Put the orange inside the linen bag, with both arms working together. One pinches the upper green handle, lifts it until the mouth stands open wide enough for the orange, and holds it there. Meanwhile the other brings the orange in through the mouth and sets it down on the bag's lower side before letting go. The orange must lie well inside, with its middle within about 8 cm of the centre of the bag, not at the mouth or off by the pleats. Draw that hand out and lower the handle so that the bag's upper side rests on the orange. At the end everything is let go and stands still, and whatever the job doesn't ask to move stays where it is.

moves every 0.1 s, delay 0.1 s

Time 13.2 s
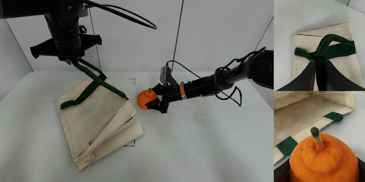C544 R507612356411543515518503598066 L452560348471583548588504547013

R489493511502497502500 L504494501
R490493509502497502500 L503495501
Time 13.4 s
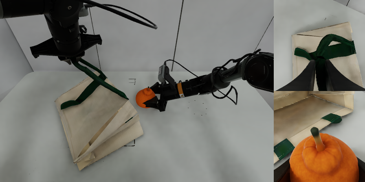C544 R506612358410542514517504599066 L452560348471582549588503547013

R491493508502497502500 L502496500
R492493508502497502500 L501497500
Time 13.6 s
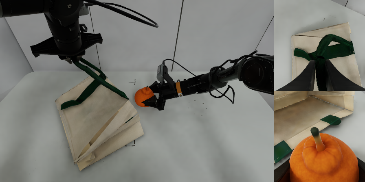C544 R504612359410542513515503599066 L453559348472582549589503546013

R492493508502498501500
R493493507
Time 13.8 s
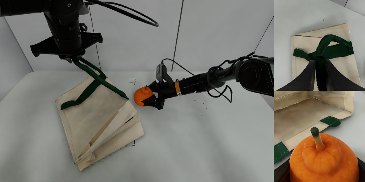C544 R504612360410541512514503599066 L453559348472582550589502546013

R494492505
R496492503
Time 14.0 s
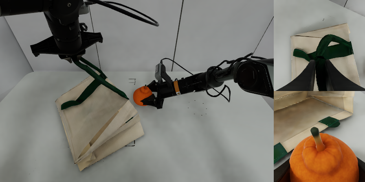C544 R503612361410541511514503599066 L453559348472582550589502546013

R497492503
R497492503
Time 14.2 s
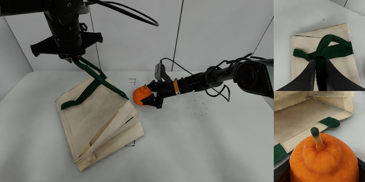C544 R503612361410541511514504599066 L453559348472582550589502546013

R497492503
R498493502
R498495501
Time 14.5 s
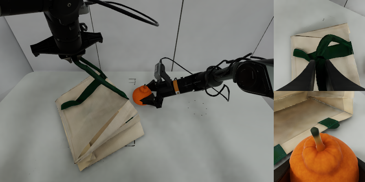C544 R502612361410541511513503599066 L453559348472582550589502546013

R499495501
R499495502
R500496502
R500496501
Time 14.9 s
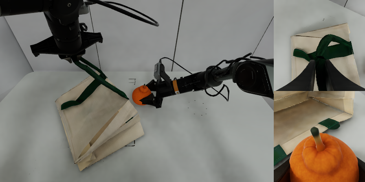C544 R502612361409541511513503599066 L453559348472582550589502546013

R500497501
hold
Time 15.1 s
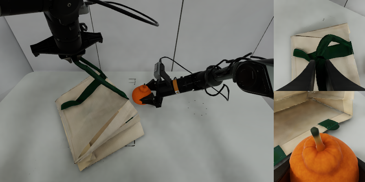C544 R502611362409541511513502599066 L453559348472582550589502546013

hold
hold
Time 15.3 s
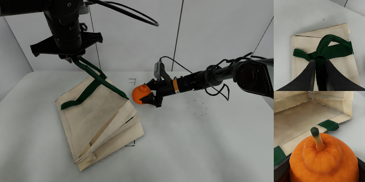C544 R502611362409541511513502599067 L453559348472582550589502546013

R489500496500499501500
R477500493500498501500
R465500489499497500500
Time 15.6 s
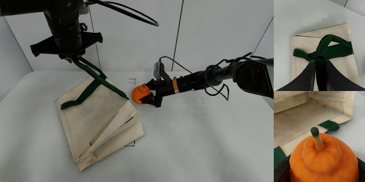C544 R501610361409541510512502599067 L453559348472582550589502546013

R458501488499497500500
R471503493
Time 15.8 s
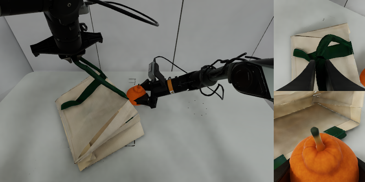C544 R494609359409540507509501600067 L453559348472582550589502546013

R472507495499499499500
R469510495499498499500
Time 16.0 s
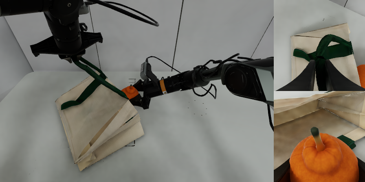C544 R488608356408539505506502600067 L453559348472582550589502546013

R478511499
R475512495499499498500
